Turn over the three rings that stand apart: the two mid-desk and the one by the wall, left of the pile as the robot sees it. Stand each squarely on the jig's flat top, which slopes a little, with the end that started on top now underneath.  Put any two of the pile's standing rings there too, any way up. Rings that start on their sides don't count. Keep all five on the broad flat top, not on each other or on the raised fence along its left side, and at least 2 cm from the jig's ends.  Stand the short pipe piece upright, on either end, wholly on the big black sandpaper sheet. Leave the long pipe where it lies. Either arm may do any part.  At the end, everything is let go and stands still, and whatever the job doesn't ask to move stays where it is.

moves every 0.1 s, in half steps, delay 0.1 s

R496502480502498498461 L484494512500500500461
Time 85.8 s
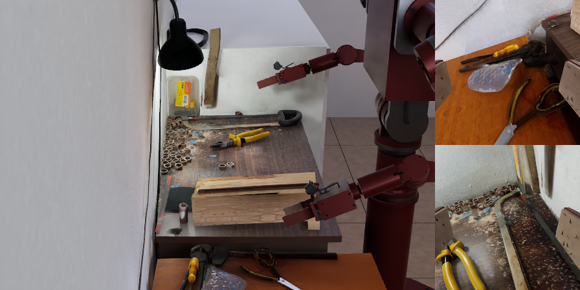C524 R534686796406534501512528595074e674664798 L539691588408540499512528595074e676663583

R492508460504496496461 L466486528502498498461
R486510440504492492485 L458482534510490490485
R482510426506490490500 L458482532516482482500
R479510408510486488500 L454480536520474476500
R477514394510484486500 L452478538524470472500
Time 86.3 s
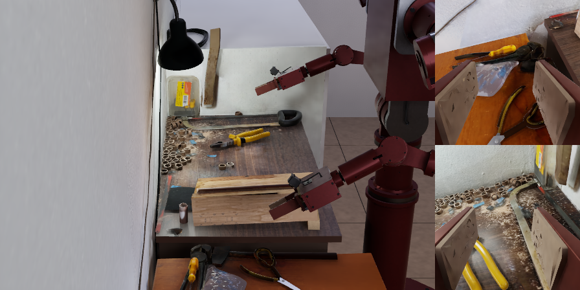C524 R531688780409542496505520598037e667669786 L530690594416553491501519598036e656673589

R473514386510484484500e445522396 L450476542528468468500
R471512382512484484500e441514392 L448476544528466468500e299528581
R473512380510484486500 L446474546528466470500e302502563
R473512380510484486500 L448474544526468468500
R473512384510484484500 L452476550526468468500
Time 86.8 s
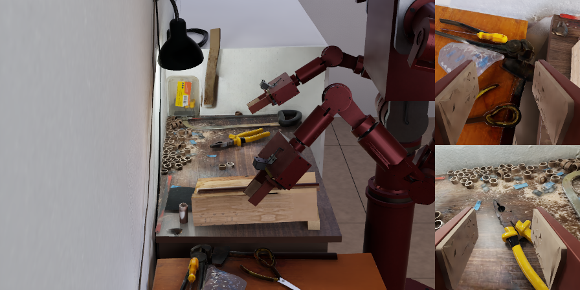C524 R525692753417554489493510599037e654673766 L519686602439577483474500597036e615680608

R475510390510484486500e428510458 L456476556526468468500e354448543
R477508400510486488500e430514480 L464480560526468468500e372442527
R477508410510486488500 L470484558526470468500
R479512420508488490500 L478488566526470468500
R480516430508488492500e442508496 L484492570526468468500
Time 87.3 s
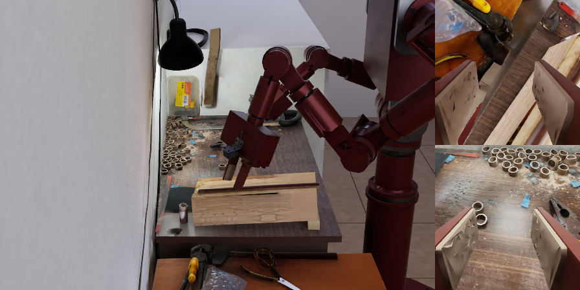C524 R518696725427566484480502598037e636675754 L510684617474596492440491580036e579665620

R484526448506490492500e444518522 L494496570526470468500e434450500
R484532466506492494500 L500498568526470466500
R488532480504496496500 L506500566526470466500
R490528488e472516536 L510500568526470468500
R492524492e470520546 L514504568526470468500
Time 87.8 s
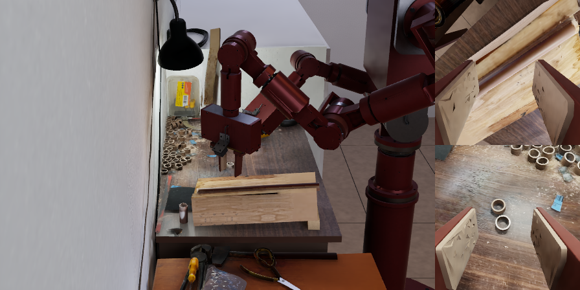C524 R515703717431571483475500597037e627677755 L510684633503599510418496557036e566655622

R492520498 L514504568526470466500
R496512496 L514502568526468466500
R498508496 L512502568526468468500
R500504494e482510528 L512504566528468468500
R500502494e478510532 L512502566528468468500
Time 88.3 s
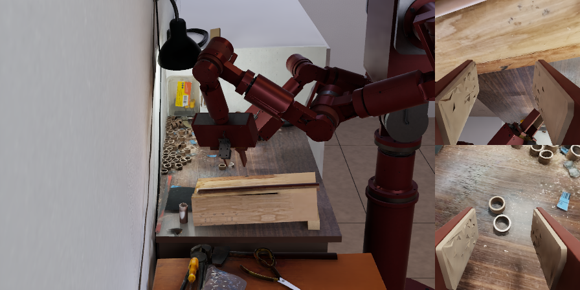C524 R514707717431571483475500597037e623679761 L515687651528587541405517527036e561650622

L512500566526470468500
L510500566524470468500e504510490
L508500558520474474500e506514488
Re486504518 L506502550518480480500
Re484506524 L506500542512488488500
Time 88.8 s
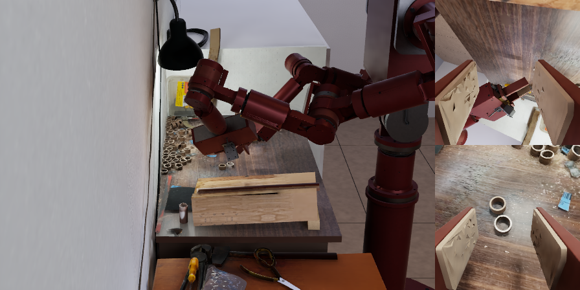C524 R514707716431571483475500597037e621681765 L516687666534567566408539508036e561651621

L504498534506496496500
L502498520e502502494
L500498508e500504490
hold
L500496504
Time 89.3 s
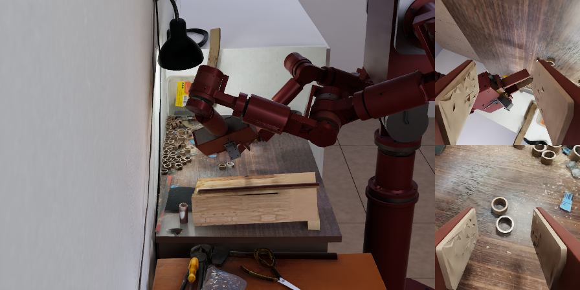C524 R514707716431570483475499597037e619681767 L517687670534565568409541507036e562652621

L500496504
L500498504
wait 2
R492518498
R482536496500498500500
R480540496
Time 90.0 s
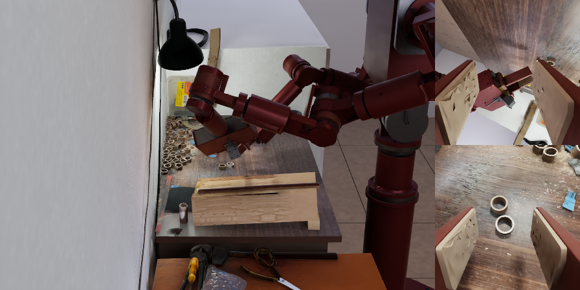C524 R513709716431571483475499597037e618681768 L517687671534565568409541507036e562652621

R482536496
R486528496
R492522496e486502516
R496516498e488504518
R496508500
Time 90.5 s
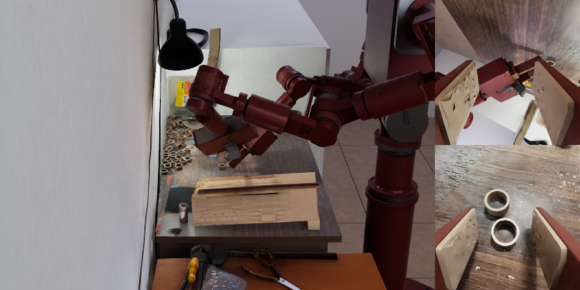C524 R509718715431571482474499597037e615682770 L517687671534565568409541507036e562653621

hold
hold
hold
hold
R500500500500500500474
R500502500500500500474
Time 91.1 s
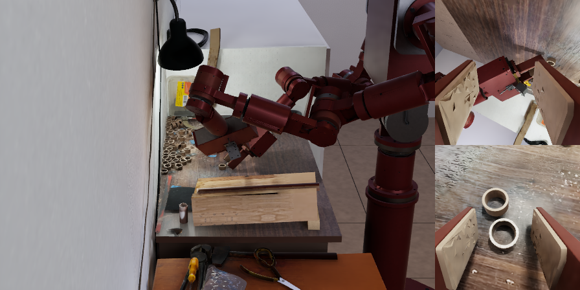C524 R509718715431571482474499597020e615682771 L517687671534565568409541507036e562653621

R500502500500500500490
R500500500500500500492
R500500500500500500492
R500500500500500500492
R506482502498500500490
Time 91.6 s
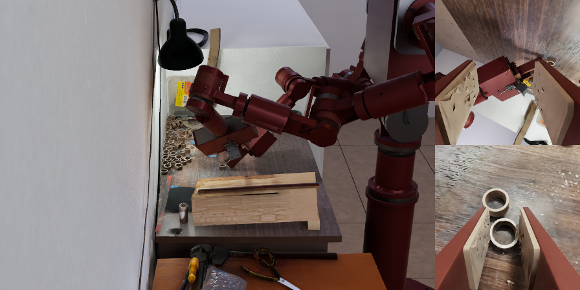C524 R509718715431570482474499597019e615682771 L517687671534565568409541507036e562653621

R510462504496500498490
R510460502482506494490
R510464502470512492490
R512460498460516488490
R514454492454518484490
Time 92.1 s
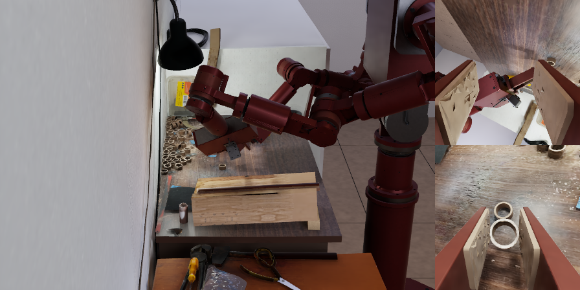C524 R511708715434570473482520596019e617682770 L517687671534565568409541507036e562653621

R512454480452520484490
R510456470450520484490
R508464462450518486490e512496488
R506470456450518486490e512498492
R504476452452518484490
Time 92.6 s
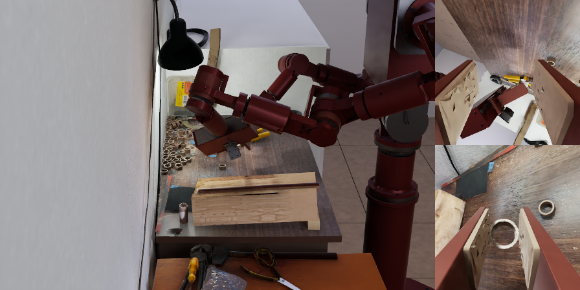C524 R514697707437562453504563578019e621680765 L517687671534565568409541507036e562653621

R504478450452520484490
R504478450450520484490
R504478450450520484490e520498494
R502478452450520486490e516500502
R502478452452518486490
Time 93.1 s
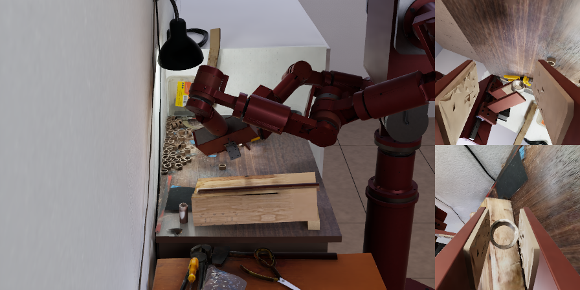C524 R514691694435546440526588539019e627678760 L517687671534565568409541507036e562653621

R504480452452518484490
R504480454454518486490e518496492
R504482462464514488490e510502506
R502486470472510492490
R500492484484506496490
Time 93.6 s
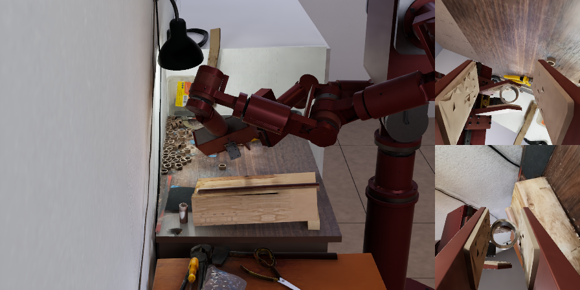C524 R515686683430530435540592500019e631677757 L517687671534565568409541507036e562652621

R500498496
hold
hold
L500498516
L500498532
L502498536
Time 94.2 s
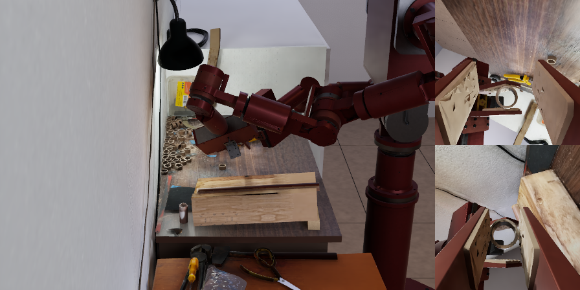C524 R515686682430529435541591497019e631677757 L517687674534564568409541507036e562652622

Re488512526 L502500532498500498500
Re484514530 L502500524
L502500518
L500500508500498500474
L500500502500500500474e500504490
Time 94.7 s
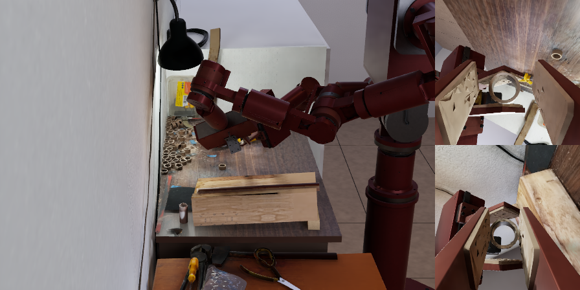C524 R515686682430530435541591497019e630679760 L517687680534565568409541507019e562651623

L500500500500500500491e500504490
L500500500500500500491
L500500500500500500491
R500500500500500500518
R500500500500500500518
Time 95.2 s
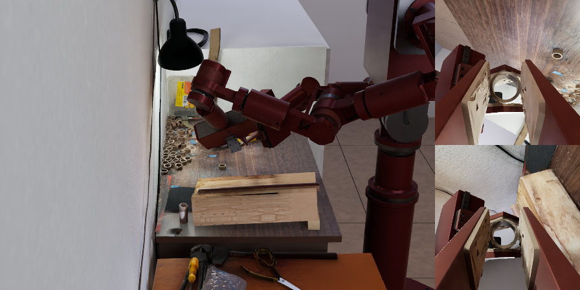C524 R515686682430530435541591497030e630679760 L517687680535565568409541507019e562651622

R500500500500500500506
hold
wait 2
R502502514508498502500 L500500484498502502490
R502502530514496504500 L498500470498504506490
R500504536526490506500e478512534 L498502470490514514490
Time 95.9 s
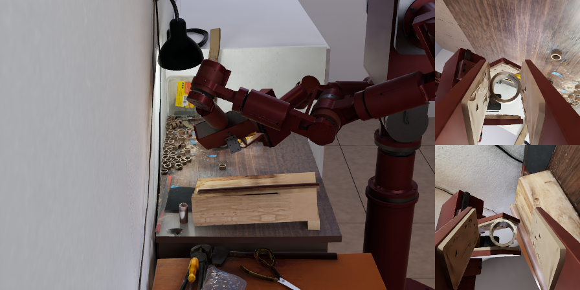C524 R516686685431532435540592502036e628679762 L517687677534566567409540507019e561651621

R500508536538486510500e466512536 L500502476484522520490e488490480
R494510540548486514500 L498500476478526528490e486488480
R494512540550484512500 L496502472476530532490
R490514540550482512500 L500500474476534532490
R488518540552482514500 L500498472474532532490
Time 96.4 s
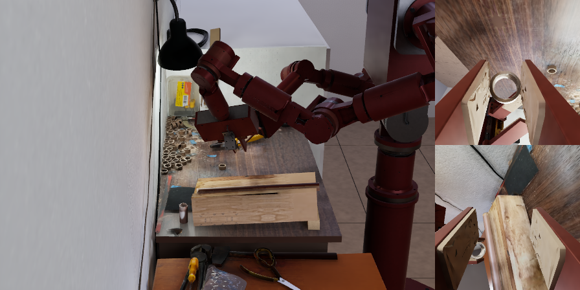C524 R515690695436551443527585545036e620681769 L517687670530585543405520526019e560650617

R486520538552484514500 L498498472474532534490e496496484
R486520536552484514500 L498498474474534534490e494498474
R486520534550484514500e448498524 L500500472474534532490
R484522534550484512500 L500498472474532532490
R484526534552482512500 L500498472474532532490
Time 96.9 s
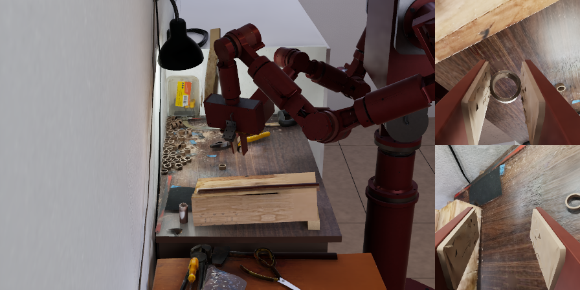C524 R511695704436566461508556582036e607681774 L516686663509599515415500552019e559649615

R484526532552482514500 L500498472474532532490e496504466
R484528528550484514500 L500496472476532534490e494502458
R484532524550484514500 L500496470474534534490
R486530516546486512500 L500498472474532532490
R488528510540488510500e486494490 L500498472474532532490
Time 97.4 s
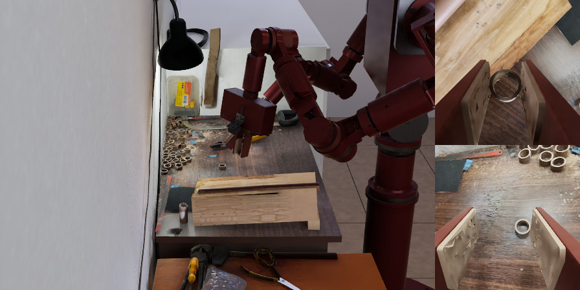C524 R507703712432571484489513599036e598680776 L516684656479597492436492577019e560651608

R490526504526490506500 L502500472474532532490
R492528502514494502500 L502504474474532534490e502508456
R492524502506498502500 L502508476476532532490e502506454
R494518500 L500512478476530530490
R496512500 L500516484480524524490
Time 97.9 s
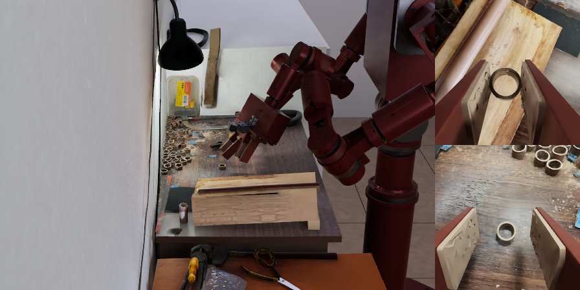C524 R505709712430570489484499599036e596679776 L516685649447583481463498593019e561654599

R498508500 L502518490486520520490
R500504500 L502522494492512510490
L502526494
L502514498
L502504498e508508500
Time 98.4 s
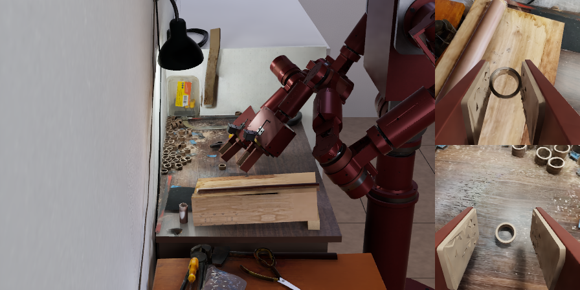C524 R505710712430570489484499599036e596679776 L517690648439577482473501596019e563656594

hold
hold
hold
hold
R496514500 L502514502
R494528500 L504528504500500502490
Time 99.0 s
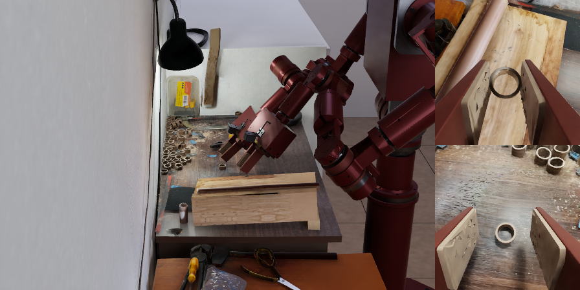C524 R504711712430570489484499599036e596679776 L517691648439577482473501596019e564657594

R494528500 L506530504
R494526500 L504528502
R494520500 L502522502
R496516500 L502518500
R498512498 L502512500
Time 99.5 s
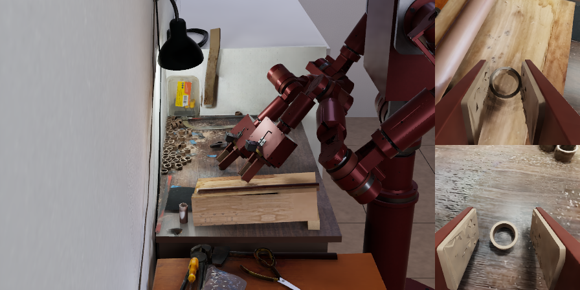C524 R503718712430570489484499599036e596680776 L518698649438576482473501596019e567659593

R498508498 L502508500
R498504500500500498474 L500504500502500502517
R500500500500500498474 L500502500500500502517
R500500500500500500491 L500500500500500500506
R500500500500500500492
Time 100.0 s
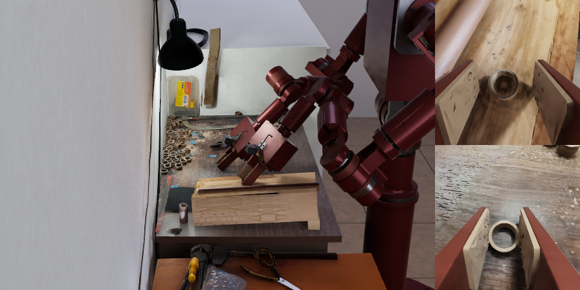C524 R502719712430571490484499599019e596680776 L518699649438576482473501596035e567659593

R500500500500500500492
hold
L498484500502498498500
L498468498504496494500
R506482500498500500490 L500472500510488486500
R510464502496502500490 L500482500516480480500e502502524
R510462502482506496490 L500482502520472474500e502502528
